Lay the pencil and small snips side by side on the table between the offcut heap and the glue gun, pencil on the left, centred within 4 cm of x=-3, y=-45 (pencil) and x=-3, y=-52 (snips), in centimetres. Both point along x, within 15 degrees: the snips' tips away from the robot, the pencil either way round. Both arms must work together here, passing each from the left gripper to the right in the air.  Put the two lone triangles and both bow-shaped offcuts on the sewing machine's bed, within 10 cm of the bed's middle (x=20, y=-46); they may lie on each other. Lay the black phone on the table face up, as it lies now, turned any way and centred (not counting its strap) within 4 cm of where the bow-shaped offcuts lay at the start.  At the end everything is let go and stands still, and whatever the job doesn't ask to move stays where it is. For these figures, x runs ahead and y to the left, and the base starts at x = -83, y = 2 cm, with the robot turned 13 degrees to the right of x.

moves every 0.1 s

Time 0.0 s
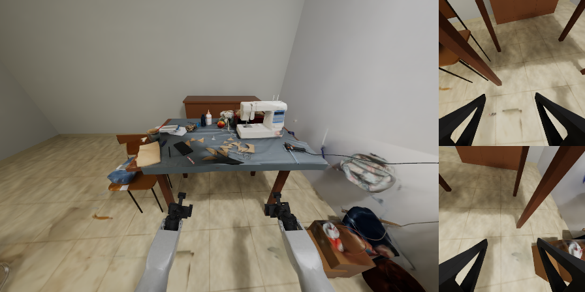C533 R589685364510560579599485499089e579656212 L444688363494562578599514496089e449655212 E500533

R499501498499498499475 L500500498500503502460 B500500502
R498500497498495498474 L504500496499506503460
R496501492495489495486 L502502491498512507465
R496502489494484492500 L502502487498517510485
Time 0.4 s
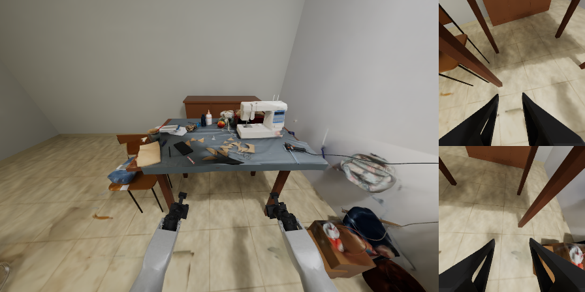C533 R585686363503563577598482511063e585655212 L445687362500563578597519485041e442654211 E500533

R497502486492480489500 L499504483497522514500
R499505483490477488500 L496505481496525516500
R496505482489475487500 L496503482496528518500e429474500
R495504482489472486500e572473514 L500503480496531519500e427469504
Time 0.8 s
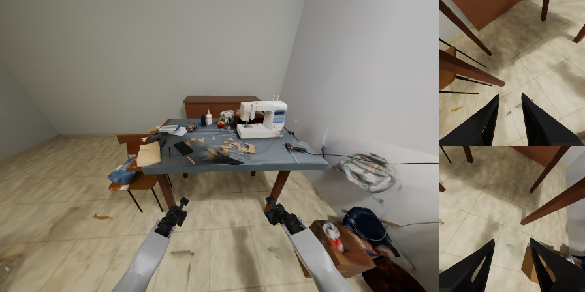C533 R581690356492573568588473539063e605650212 L445690356509567573585533459040e422648209 E500533

R494504481487470485500e574467520 L499503480496533520500e426464509
R495501483487469484500e573463529 L497504479495535521500e427460514
R497501483487467483500e570458535 L497503479494537523500e429456519
R497502482486466482500e565456540 L496502479494538524500e432453524
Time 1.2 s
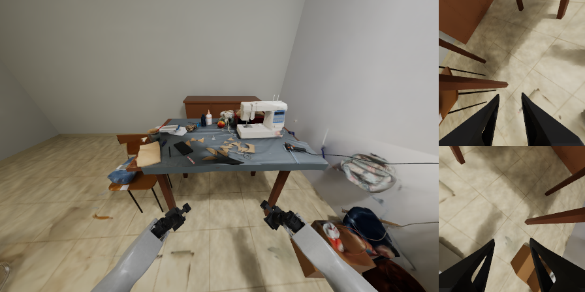C533 R576693349483583553567470568063e623641219 L446692350519573565560544433040e403639212 E500533

R498502481486465482500e558455543 L495503479494539524500e438452527
R499501483486465482500e549457545 L494502479494539524500e445453528
R502499486488467483500e538461545 L492502480495539525500e453456529
R501498488488468484500e527467544 L492501482495537524500e462460528
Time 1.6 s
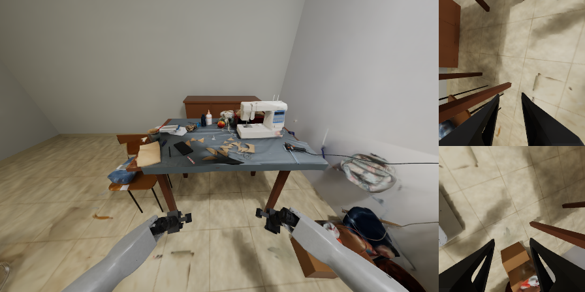C533 R572695341482593531530475592063e637630232 L447694343524583550514548413040e388626220 E500533

R498499488488469485500e517472542 L492499486496534521500e472467526
R495499489489469485500e509478541 L494496492497529517500
R493499489489470486500e503482539 L498497492497526515500
R492499490489472487500e498487536 L501498490497526515500
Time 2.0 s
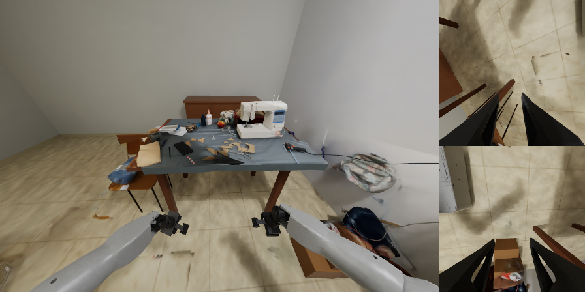C533 R569698333491599510490490599063e640623244 L444694338519592535466540415040e379616228 E500533

R493497494492477489500 L503500488497526515500
R493496499495483492500 L502500488497526515500
R492495501497489496500 L501501486496526515500
R493498499498493498500 L500501486496526515500
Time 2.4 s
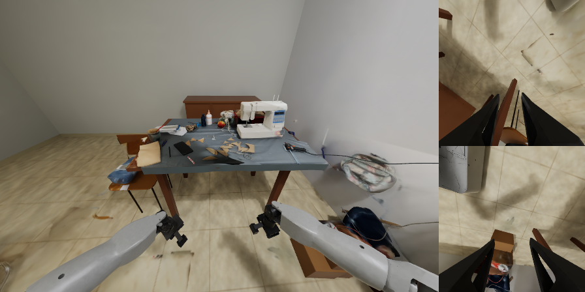C533 R568698331500600501468500595063e638621252 L445696330510597523431524432040e378613233 E500533

R496498501500497500500 L502500488497525514500
R499498501 L502500487497524514500
L502501487497520512500
L502501489498517509500
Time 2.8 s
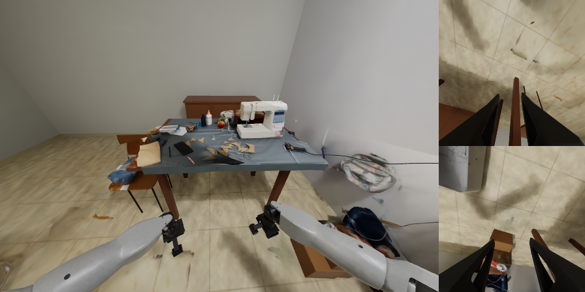C533 R567698331501600500466500594063e638621252 L445697325499598518410507456040e378612236 E500533

L502500492499512506500
L502500494499508505500
L502500497499504503500
L503500499
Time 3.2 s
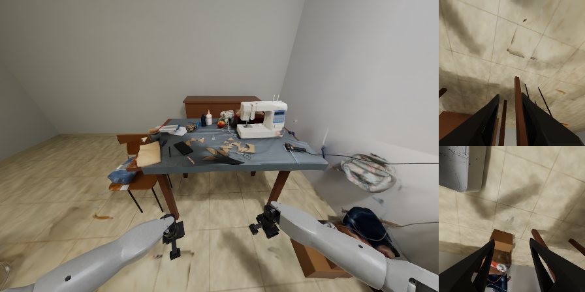C533 R567698331501600500466500594063e638621252 L444697323495598517407501464040e378611237 E500533

L503500499
L502501498
L503501498
L503501499
L501500499
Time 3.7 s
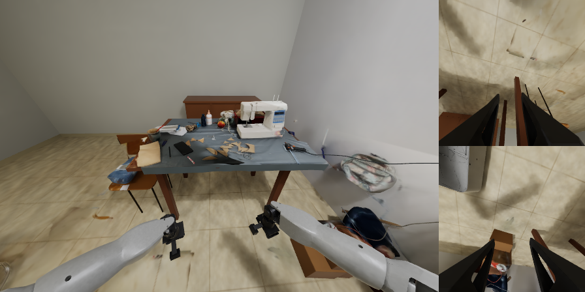C533 R567698331501600500466500594063e638620252 L444697323494598517407501464040e378611237 E500533

hold
R500493500e499493501 L500493500e499492499
R500486500e499486501 L500486500e500486500
R500481502e498480500 L500481502e501480499
R501478501e498476499 L499478500e501476498
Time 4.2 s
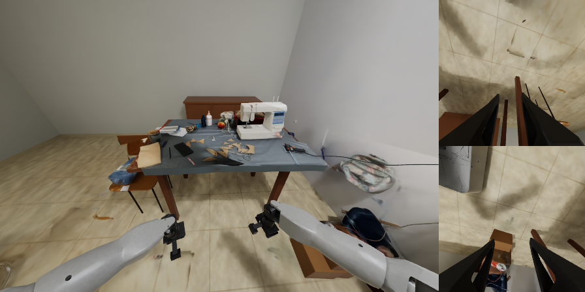C534 R564699335500600500466500594063e636622256 L443698327494598517406500466040e376613242 E500533

R501477500e498476500 L499477500e501475499
R501478501e498476499 L500478501e501476498
R501477500e497474499 L499477501e502474498
R500477499e498475499 L500477500e501474498
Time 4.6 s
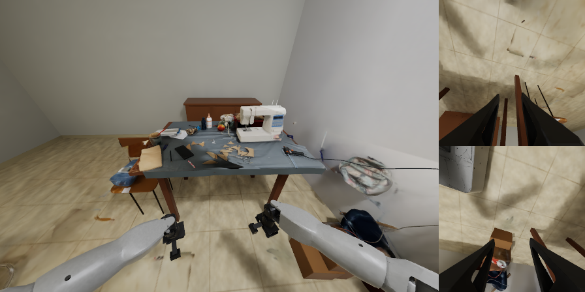C533 R563695330500600500467500594063e635619251 L442695323494598517406500467040e374609239 E500533

R501479500e497476499 L500478501e501475498
R502478501e497474499 L499476501e502474498
R501477500e497474499 L499476500e501474497
R501477500e498476500 L500477499e500475498
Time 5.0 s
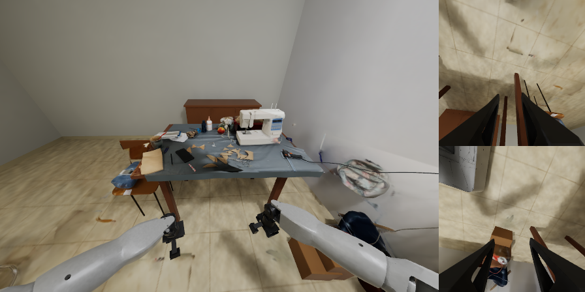C533 R566697326500600500466500594063e637620248 L443696319494598517406500466040e376611233 E500533

R500478501e498477499 L500479500e501476498
R500479499e497476499 L500478500e502475498
R501477500e498475500 L499477500e501475498
R501478501e498476499 L499478501e501476498
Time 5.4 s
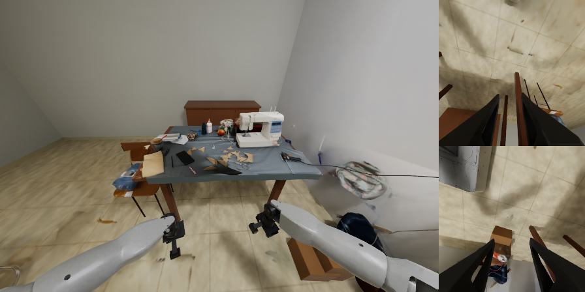C533 R566696329500600500466500594063e637620250 L444696323494598517406500466040e376611237 E500533

R500478499e497475499 L501478499e502475498
R500477499e498475499 L500477500e501474498
R501479501e497476499 L500477501e502475498
R501477501e497474499 L500477500e502474497
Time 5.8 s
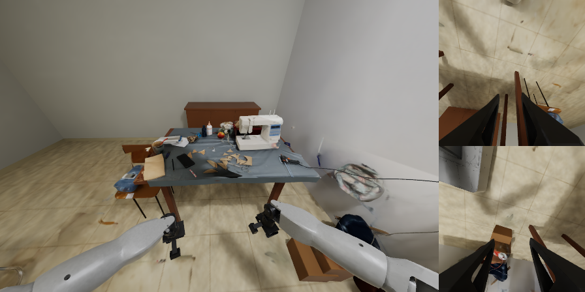C533 R566696330500600500465500594063e638620252 L444695322494598517406500465040e377610236 E500533

R501477499e497474499 L499477499e501474498
R501477500e498476500 L500478499e500475498
R500479501e498477499 L500478501e501476498
R499478499e497476499 L500478500e502475498
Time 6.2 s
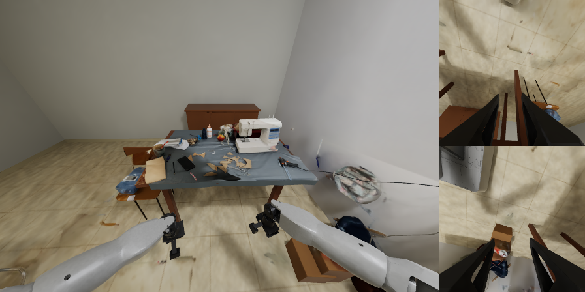C533 R567696331500600500465500594063e639619254 L444695322493598517407500464040e378610236 E500533

R501477499e498475500 L500477500e501475498
R501478501e498476499 L500477501e501476498
R500478499e496475499 L501478499e502475498
R500477500e497475499 L499477499e501474498
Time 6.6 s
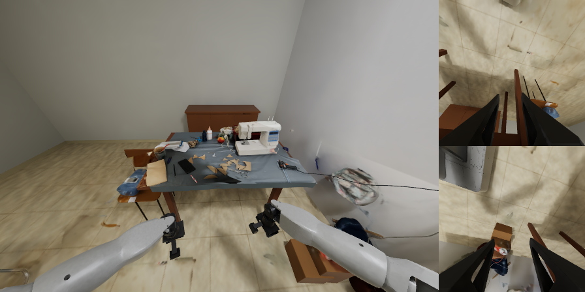C533 R567695333500600500466500594063e638618255 L445694326494598517406500466040e377609241 E500533

R501478501e497476499 L499478502e502475498
R500478500e496474499 L501478500e503474498
R500478499e497474499 L500477500e502474498
R501477500e498476500 L501476500e501475498
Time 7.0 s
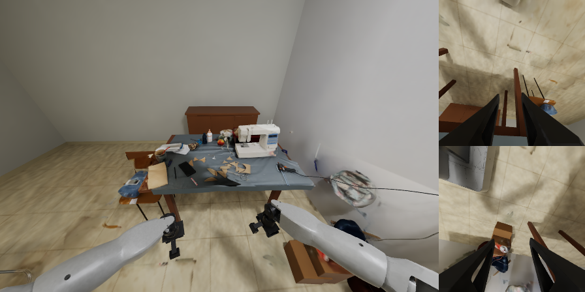C534 R566699330500600500466500594063e637622251 L443698323494598517406500465040e376613237 E500533

R501478501e498477499 L500477501e501476498
R500478499e497476499 L500478499e501475498
R500477500e498475500 L500478499e501475498
R500479501e497476499 L500478501e501476498
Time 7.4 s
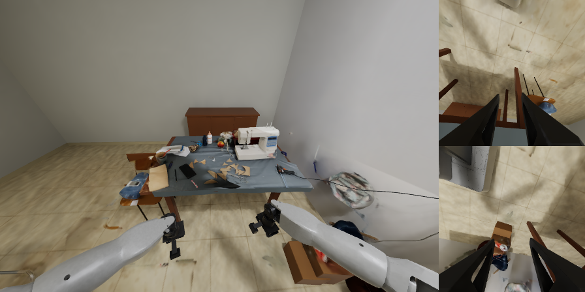C533 R565697330500600500466500594063e637621251 L443697323494598517406500466040e376612237 E500533

R500478499e496475499 L501478499e502475498
R501478499e498475499 L499477500e501474498
R501478501e497476499 L499478501e502475498
R500478500e496474499 L500477500e502474498
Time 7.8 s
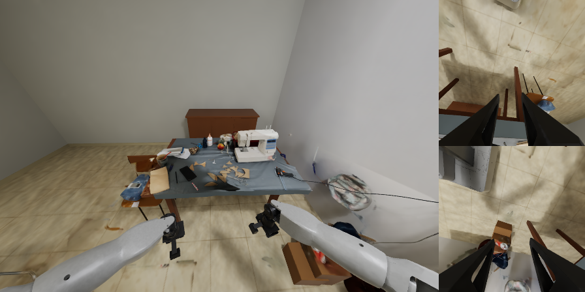C534 R565696328500600500466500594063e637620250 L443695321494598517406500465040e376610235 E500533

R500477499e497475499 L500477500e502474498
R500477500e498476500 L501477500e501475499
R500479501e498477499 L500478501e501477498
R500478500e497475499 L500477500e502475497
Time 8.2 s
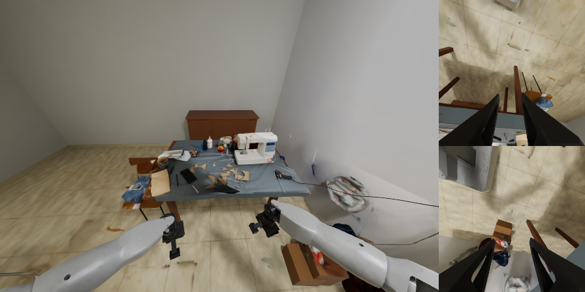C534 R568698333500600500466500594063e640621255 L445697325493598517406500465040e379612239 E500533

R501477499e498475499 L500477499e501475498
R501478501e497476499 L500478500e501476498
R499478499e496475499 L500478499e502475498
R500477500e497475500 L500477500e501474498
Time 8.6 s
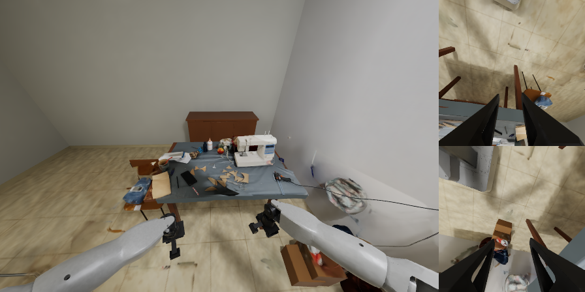C533 R565697334500600500466500594063e636620255 L443696326494598517406500466040e375610241 E500533

R501478502e497476499 L500478501e502475498
R500478500e496474499 L500478500e502474497
R501478499e497474499 L499477500e501474498
R500477500e498476500 L501477500e501475498
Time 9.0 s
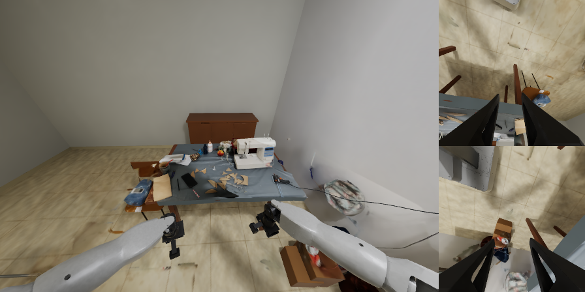C532 R567694333500600500465500594063e639617255 L444693324493598517407500464040e378608237 E500533

R500478501e498477499 L500478501e501476498
R499480499e497478499 L500480499e501477497
R500486499e498484499 L500486499e501484498
R501494501e498492499 L500493500e501491498
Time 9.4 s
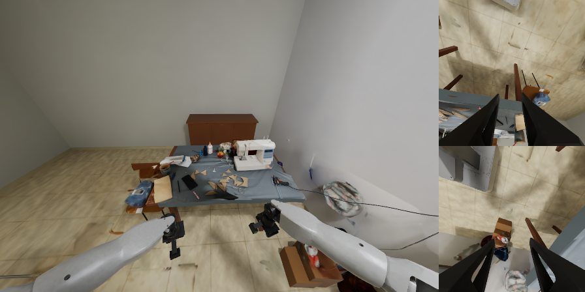C533 R569696330500600500466500594063e640619252 L446695323494598517406500466040e379610237 E500533

Re497496499 L500498500e502495498
Re497496499 Le502496498
Re497496499 Le502496498
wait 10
R500498500
hold
hold
hold
hold
hold
hold
hold
R500498500
hold
hold
hold
hold
hold
hold
B505501501
B510501502
B515502503
B518502503
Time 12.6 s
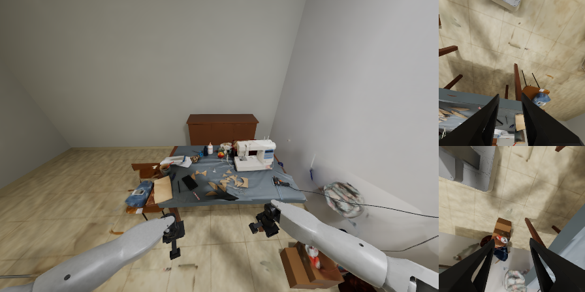C533 R568696331500600500466500594063e640619252 L446695323494598517406500466040e379610238 E500533

B519503503
B519503503
B519504503
B520504504
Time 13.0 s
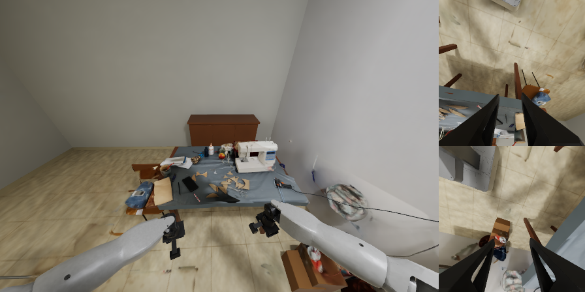C533 R567696330500600500466500594063e639619251 L445695323494598517406500466040e378610237 E500533

B520504504
B520503504
L500498500 B520503503
B519503503
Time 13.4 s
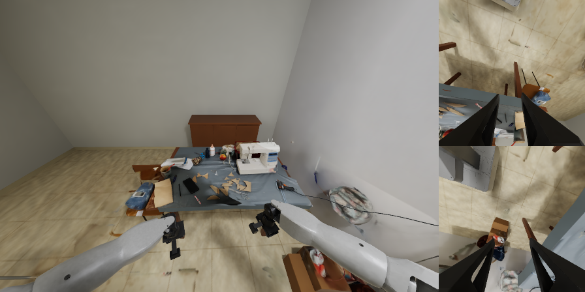C534 R565698329500600500466500594063e636622250 L443698321494598517406500466040e375612236 E500533

B519504504
B519504504
B519504504
B520503503
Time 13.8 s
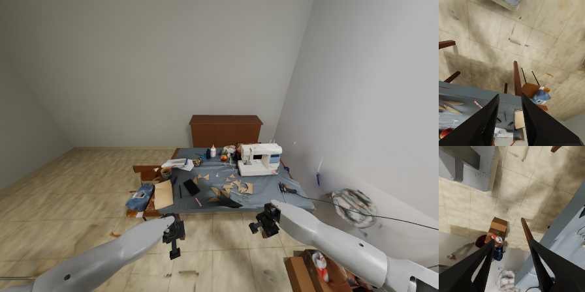C534 R565696331500600500467500594063e636619252 L443695324494598517406500466040e375610239 E500533

B520503503
B520503503
B519504504
B519504504
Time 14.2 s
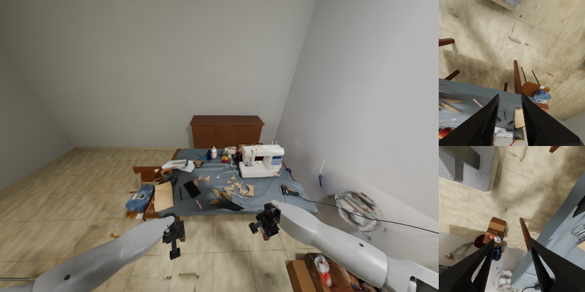C533 R564694333500600500466500594063e636618254 L442694325494598517406500466040e375608240 E500533

B519504504
B519503503
B520503503
B520503504
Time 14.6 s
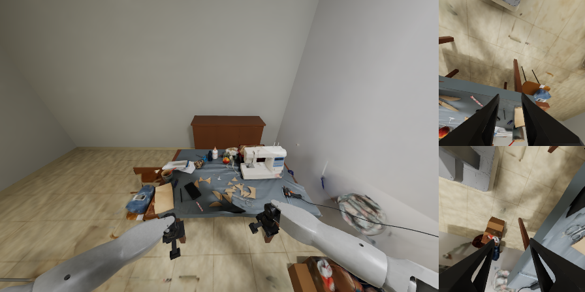C533 R567697330500600500465500594063e639621253 L445696321494598517407500465040e378611235 E500533

B520504504
B520504504
B519504503
B519503503
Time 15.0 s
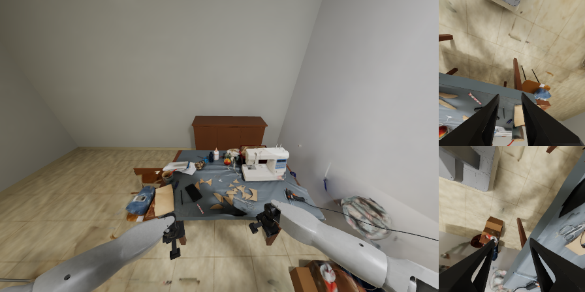C533 R567700330500600500467500594063e638624251 L445700323494598517406500466040e377615238 E500533

B519503503
B519503504
B520503504
B520504504
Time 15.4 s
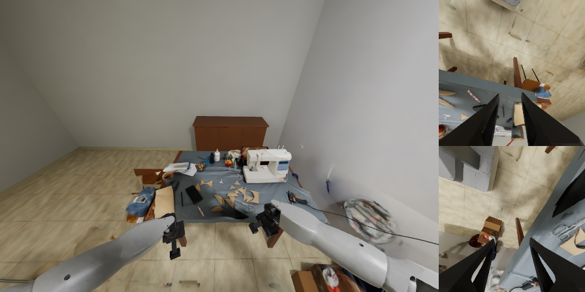C534 R565699329500600500466500594063e636622251 L443698322494598517406500466040e375613237 E500533

B520504503
B520504503
B519504503
B519503504
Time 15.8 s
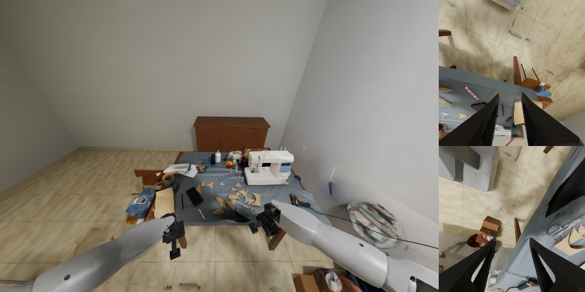C533 R562695327500600500467500594063e633618248 L440694320494598517406500466040e372609235 E500533

B519503504
B519503504
B520503504
B520504503
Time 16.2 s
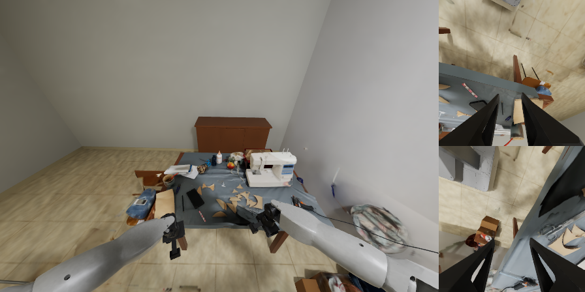C533 R564696333500600500466500594063e636620255 L442695325494598517406500465040e375610239 E500533

B520504503
B520504503
B519503503
B519503504
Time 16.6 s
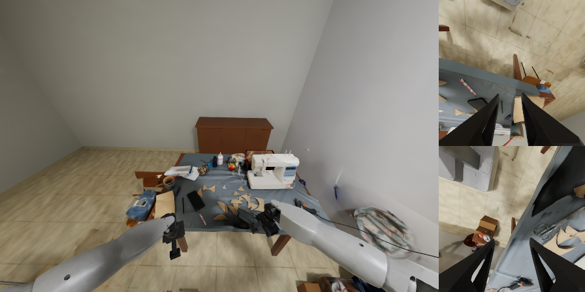C533 R566697332500600500466500594063e638620253 L444696325494598517406500466040e376611240 E500533

B519503504
B519503504
B520504504
B520504503
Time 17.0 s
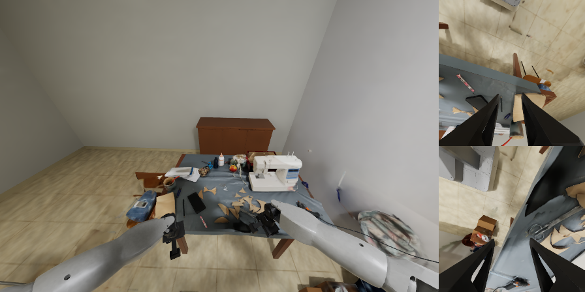C533 R566699332500600500466500594063e638623254 L444699324494598517406500465040e377613238 E500533

B520504503
B520504504
B519503504
B519503504
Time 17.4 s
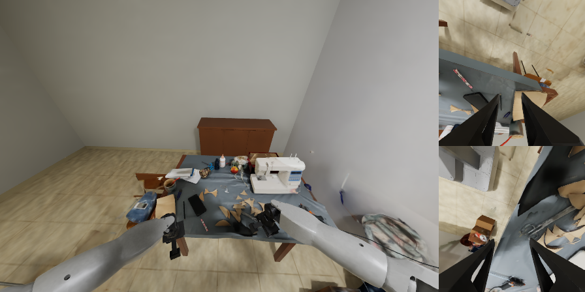C534 R566700324500600500465500594063e638624246 L444700316494598517406500465040e377614230 E500533

B519503503
B519503503
B520504503
B520504504
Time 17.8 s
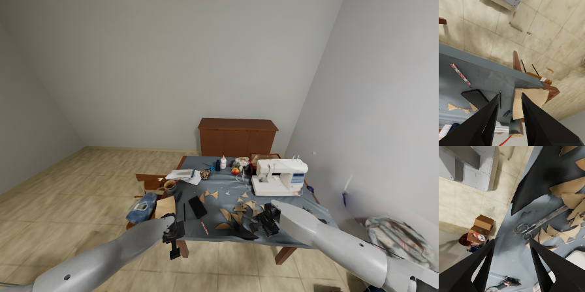C533 R568697333500600500464500593063e642620256 L446696323494598517407500464040e381611236 E500533

B520504504
B520503504
B519503504
B519503503
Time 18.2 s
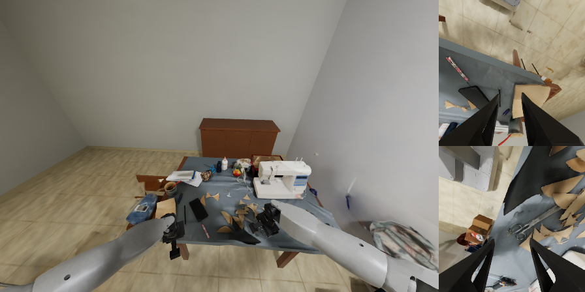C533 R565695333500600500465500594063e637619255 L443694324494598517406500465040e376609238 E500533

B519503503
B519504503
B520504503
B520504504
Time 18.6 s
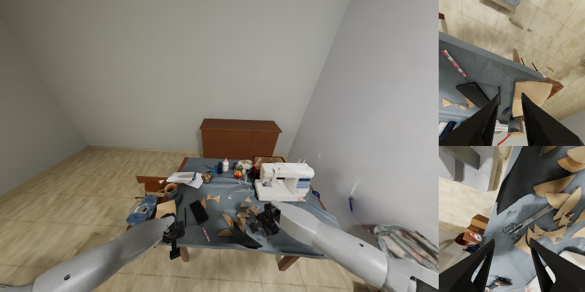C533 R567700333500600500466500594063e639624254 L445700325494598517406500465040e378614239 E500533

B520503504
B520503504
B520503504
B519503503
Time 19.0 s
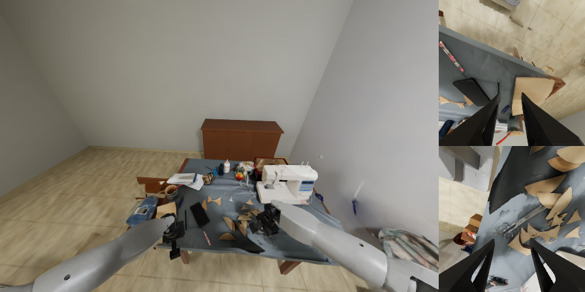C533 R568693335500600500465500594063e640617257 L446693326494598517406500465040e379607239 E500533

B519504503
B519504503
B519504504
B520503504
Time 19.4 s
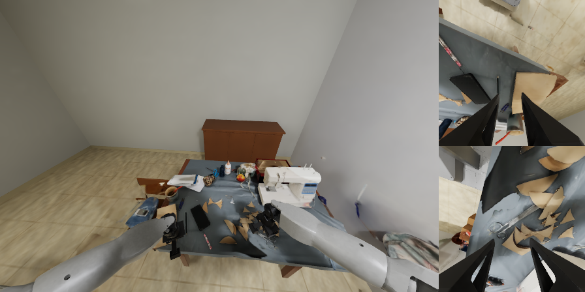C534 R566699330500600500466500594063e637623251 L444699323494598517406500466040e376613238 E500533

B520503504
B520503504
B520503503
B520504503
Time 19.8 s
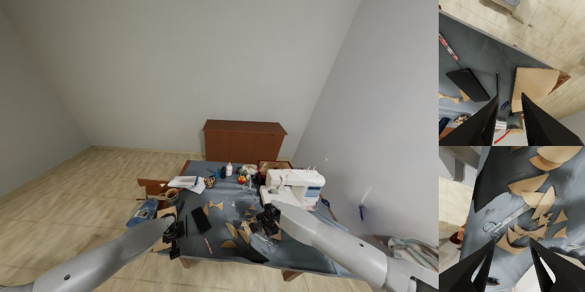C533 R565696329500600500466500594063e636620250 L443696322494598517406500466040e375610236 E500533

B520504503
B519504504
B519503503
B519503504
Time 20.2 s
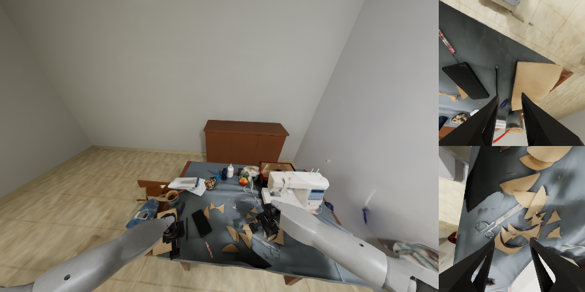C533 R565696329500600500466500594063e636619251 L443695321494598517406500465040e375610236 E500533

B519503504
B520503504
B520503504
B520503503
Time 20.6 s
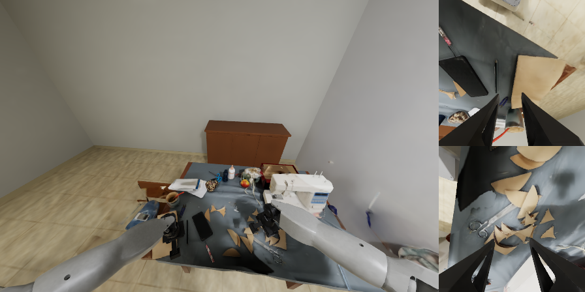C533 R566698332500600500466500594063e637621253 L443697325494598517406500466040e376612239 E500533

B520504503
B520504503
B519504503
B519503504
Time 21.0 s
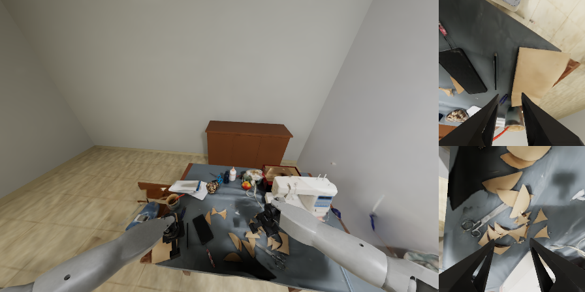C534 R566700332500600500465500594063e638623254 L444699324494598517406500465040e377614238 E500533

B519503504
B520503504
B520503504
B520504503
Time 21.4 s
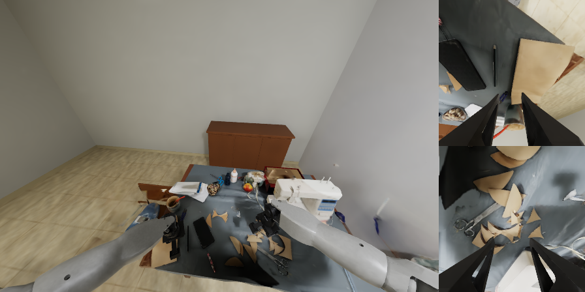C533 R565699332500600500467500594063e636622253 L443698326494598517406500466040e375613240 E500533

B520504503
B520504503
B520503504
B519503504
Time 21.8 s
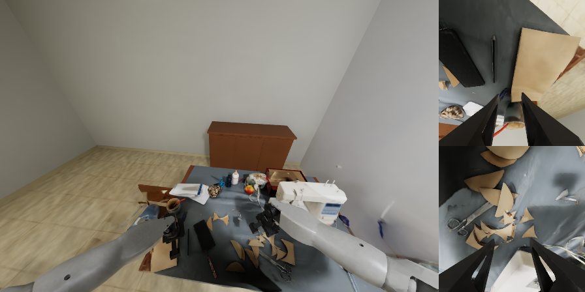C533 R565696328500600500465500594063e637620250 L443696319494598517406500465040e376611234 E500533

B519503504
B519503503
B519503503
B520503503
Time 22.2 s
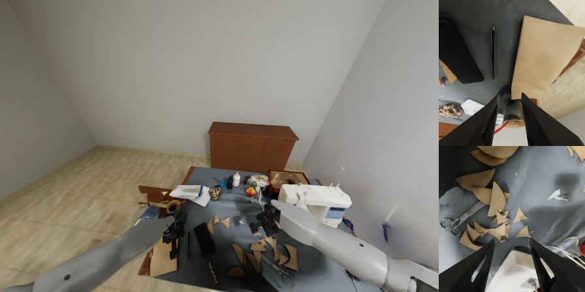C534 R568698332500600500465500594063e640622254 L446698323494598517406500465040e379612237 E500533

B520504504
B520504504
B515503503
B510502501
